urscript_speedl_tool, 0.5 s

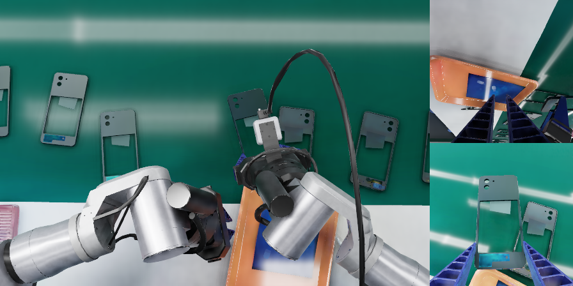R 92 1041 306, -16 77 62, 97 0 25, 74. L 25 1016 157, 34 94 7, -20 0 98, 19. Camera 1107, 0 95 30, 100 0 0

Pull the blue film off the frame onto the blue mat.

speedl(in_tool([-0.006, -0.114, 0.037, 0.00, 0.00, 0.00]), a=5) # right
rq_move(173) # right
speedl(in_tool([0.090, 0.020, -0.052, 0.00, 0.00, 0.00]), a=5) # left
rq_move(205) # left
